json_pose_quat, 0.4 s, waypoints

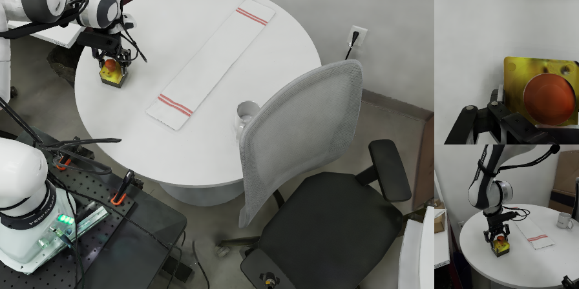R 508 213 38, -33 -8 -94, -23 97 0, 76. Camera -7 -526 1098, 38 23 -90, 51 -86 0
{"arm": {"position": [0.508, 0.213, 0.038], "rotation": [0.171, 0.112, -0.979, 0.019], "gripper": 0.076}}

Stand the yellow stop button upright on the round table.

{"arm": {"position": [0.504, 0.211, 0.068], "rotation": [0.173, 0.112, -0.978, 0.022], "gripper": 0.088}}
